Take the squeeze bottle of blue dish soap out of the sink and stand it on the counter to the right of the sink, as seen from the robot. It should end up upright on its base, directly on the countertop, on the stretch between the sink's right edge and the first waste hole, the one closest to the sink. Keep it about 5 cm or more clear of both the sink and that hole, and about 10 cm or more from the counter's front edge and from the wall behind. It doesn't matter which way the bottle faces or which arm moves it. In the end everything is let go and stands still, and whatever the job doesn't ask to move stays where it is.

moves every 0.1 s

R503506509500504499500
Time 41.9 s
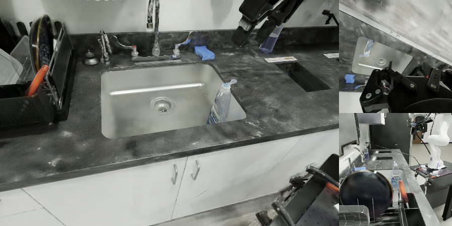C546 R539542335470595503426479436087e654472260

R507511517500507499500
R511519529501513498500
R514523538502518497500
R514526541503522496500
R514527540503525495500
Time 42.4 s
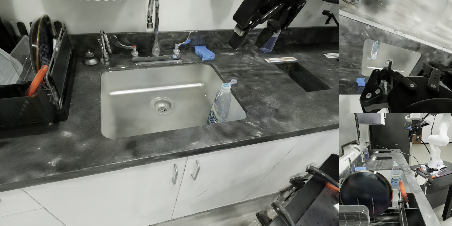C546 R543549345474596508416481449087e651472262

R512526537503526495500
R511525535503526495500
R510524534503526496500
R510523533503527496500
R510523532503527496500
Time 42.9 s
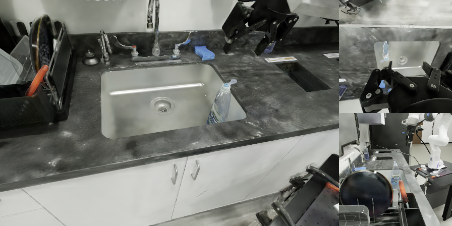C546 R548558356484597517403488478087e644471265

R510523532503527496500
R509524532503527496500
R508524532503526496500
R507524532503526496500
R506524533503526496500
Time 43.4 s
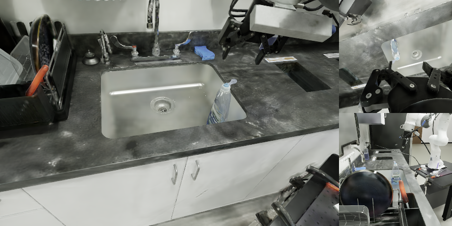C546 R554568366497597523401495510087e638471271

R505527534503527496500
R504529535502527496500
R503531534502524497500
R502530531502520497500
R501526526501517498500
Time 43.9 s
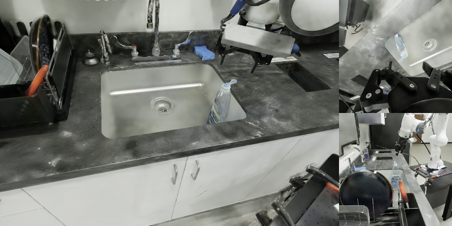C546 R558580375509597524408499538087e632472282

R499521522501514499500
R497512517501510499500
R496509514502506500500
R497507512502504500500
R498507511502503500500
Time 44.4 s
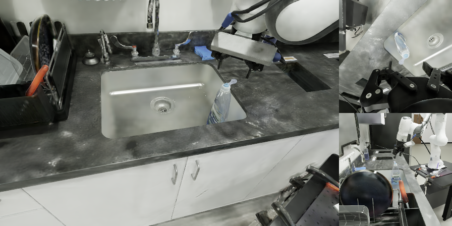C546 R558586379513596523412501547087e629474289

R498507511501503500500
R498507511501503500500
R498507511
R498507512
R498505511
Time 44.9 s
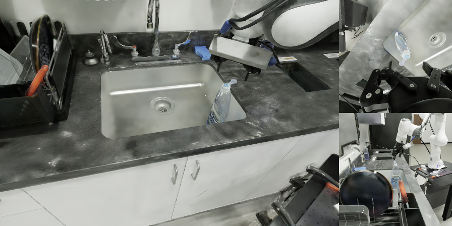C546 R559590380514596523412501548087e628474292

R498503510
R497500509
R497498508
R497498507
R498498507
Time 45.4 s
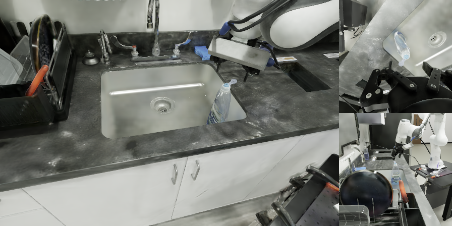C546 R559590381514596523413501549087e627475293

R498498506
R499499504
R499500503
hold
hold
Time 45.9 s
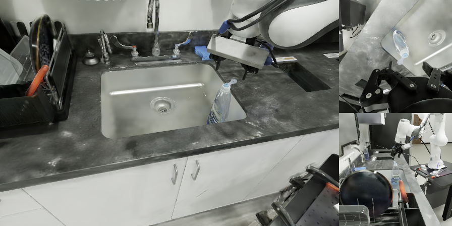C546 R558590383514596524413500549087e627475294

hold
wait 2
R501514499
R501528500
R502540499
R503545498
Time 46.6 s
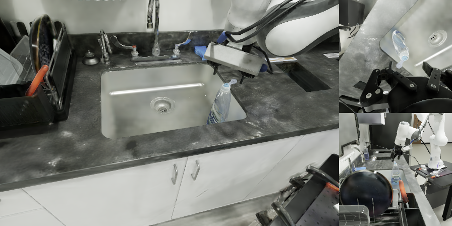C546 R558596383514596524413500549087e626476297

R504541498
R504533498
R503524498
R503518497
R503514497
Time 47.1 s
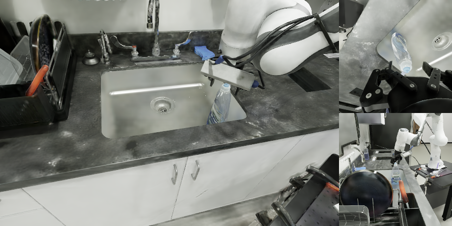C546 R558607384514596523413500549087e623479304

R503512497
R504512497
R504512496
R504512496
R503511496
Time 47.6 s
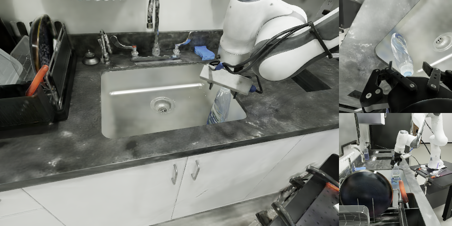C546 R558611384514596524413500549087e622480306

R503508496
R503505495
R503502496
R503501496
R503501496
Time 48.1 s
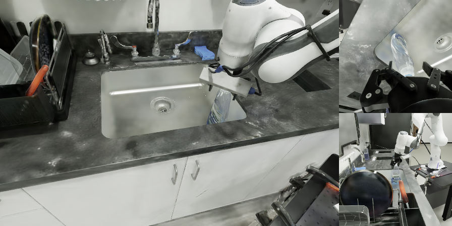C546 R558613384513596523413500549087e622481307

R503501496
R503500496
R503500496
R503498498
R503497499
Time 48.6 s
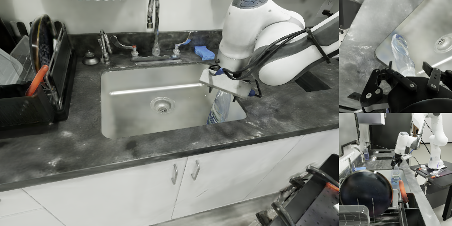C546 R558614383514596523413500549087e622481307

R502496499
R502496499
R501497499
hold
hold
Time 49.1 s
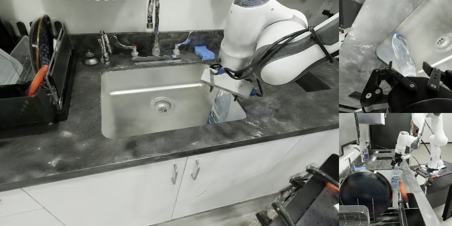C546 R559613383514596524413500549087e622480306

hold
hold
hold
R499501500500501500460
R499501500500501500460
R499501500500501500460
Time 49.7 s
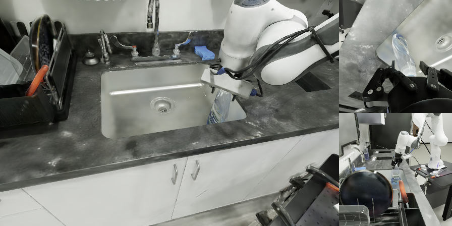C546 R559613383514596524413500550069e622480306

R500501500500500500460
R500501501500500500460
R500501501500500500460
R500501501500500500460
R500501501500500500460
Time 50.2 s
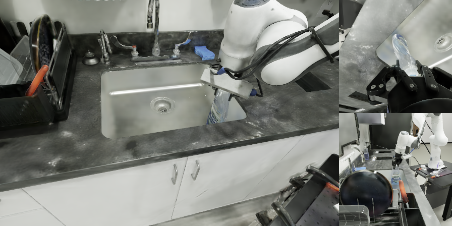C546 R559613383514596524413500550051e622480305

R500501501500500500460
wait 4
R500491501
R500480501
R500462501
R500444501
R500424500
R500411498
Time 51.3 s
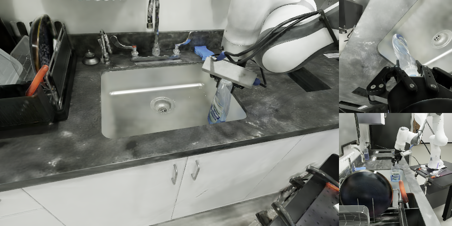C546 R558602384514596524414499552051e624478300

R500429496
R505430497499497499490
R509431498498497499490
R523431504497497499490
R535429510498497500490
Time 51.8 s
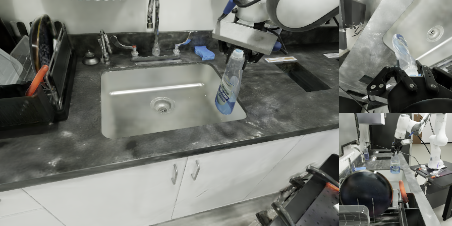C546 R562579385515596525414499552051e630473289

R544443513498497500490
R548458514498497500490
R547471512498497500490
R533483505498497500490
R533489503498497501490
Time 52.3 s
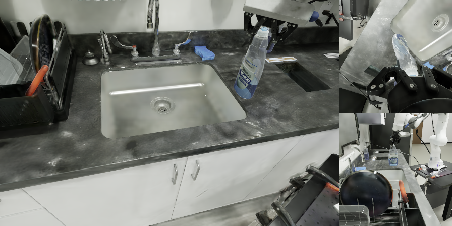C546 R578567392515596525415500552051e635472282

R534492504498497501490
R540492507498497501490
R532492506499497502490
R533492508499496502490
R534493508500496503490
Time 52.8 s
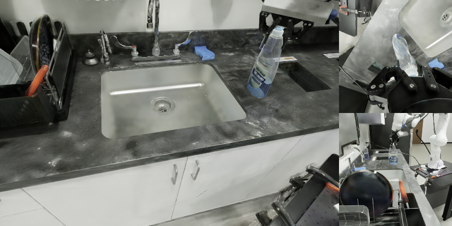C546 R591567396517596523415502553051e638471281

R539494510500496502490
R530494508500496502490
R531496508500496502490
R532497509500496502490
R535499511500496503490
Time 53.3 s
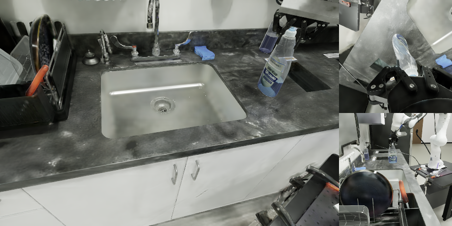C546 R605569401517596523415502553051e640471281

R529497509501496502490
R523502507501496502490
R516505505501496502490
R513507504500496502490
R512507505500496502490
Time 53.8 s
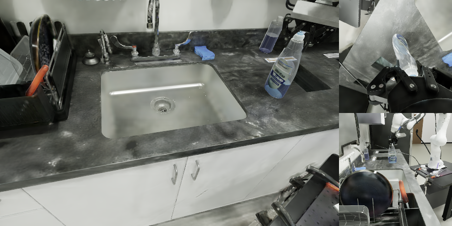C546 R614573403516596523415501552051e641471281

R510505506500496502490
R506503506501496502490
R503502505501497501490
R500503504501497501490
R499503504501497501490
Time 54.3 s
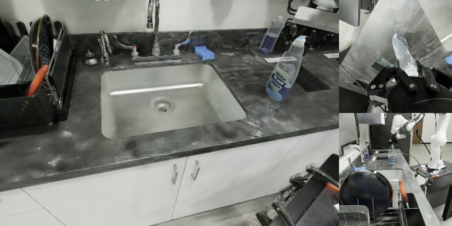C546 R616576403515596523415501552051e641471282

R500504504501497501490
R500503505501497501490
R500503504500497500490
R500503503500497500490
R500502503500497500490
R500503503
R500503503
R500503503
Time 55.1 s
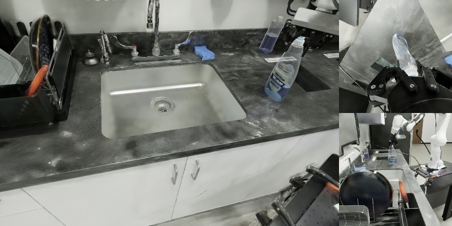C546 R616577404515596524414500552051e641471282

R500503503
R500502502
R500502501
R499502500
R499502500
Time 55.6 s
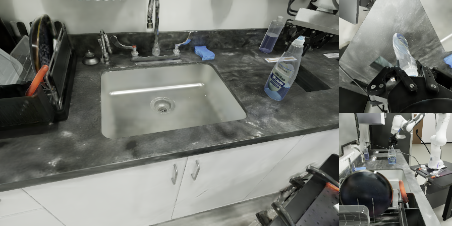C546 R617577405514596524413500550051e641471283

R498502499
R498502499
R498502499499500501537
R498502499499500501537
R498502499499500501537
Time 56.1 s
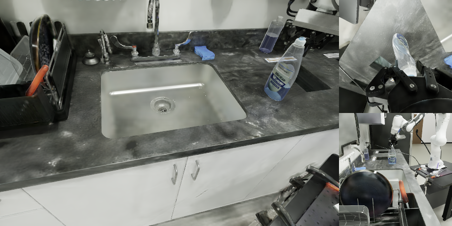C546 R617577404514596524413501549063e641471283

R498501500500501501529
R498497500500501501520
R499495499500501501510
R500494499
R500494499
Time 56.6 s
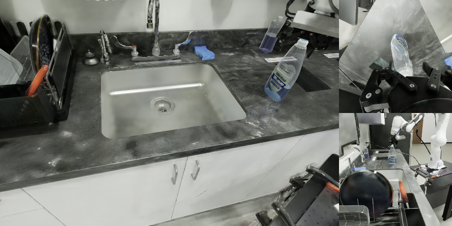C546 R616579405513596523413500550087e640471284

R501494500
R501495499
R501497499
R501499498
R501500498
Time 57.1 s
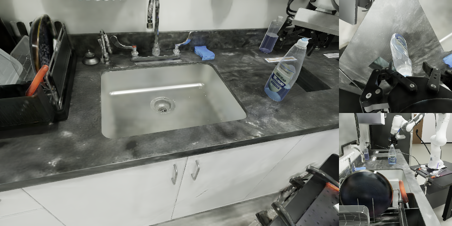C546 R616577405513596524413499550087e641471283

R500491496
R498481494
R495466491
R493454488
R491447486
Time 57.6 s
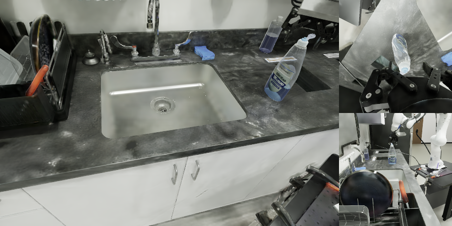C546 R616568403514596523414500550087e641471279

R490445484
R491453486
R492462489
R495478493
R497491498
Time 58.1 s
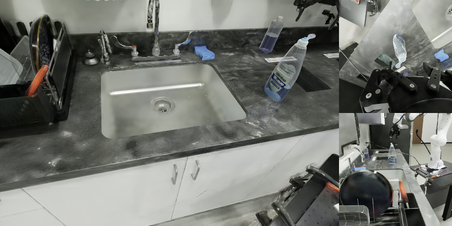C546 R613552398514596524413500550087e643471270

R498499500
R498502501
R498503502
R498502502
R498502502
R498502502
R499502503
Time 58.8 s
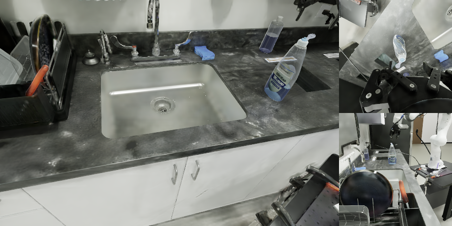C546 R613552397514596524413500550087e643471270

R499501503
R500501503
hold
hold
hold
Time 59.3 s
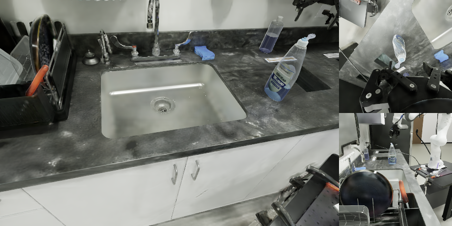C546 R613552398513596523413500550087e643471271

hold
hold
hold
hold
hold
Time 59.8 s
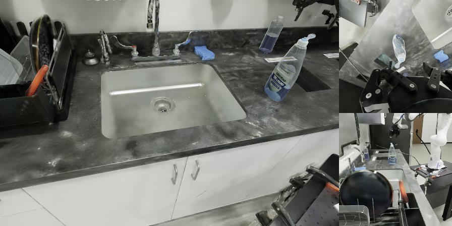C546 R613552398513596523413500550087e643471271

hold
hold
hold
hold
hold
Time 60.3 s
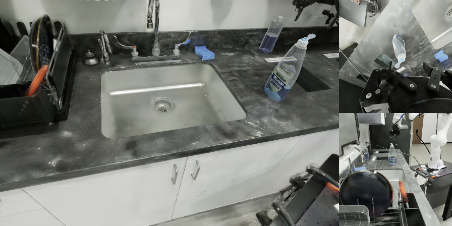C546 R613552398513596523413500550087e643471271

done
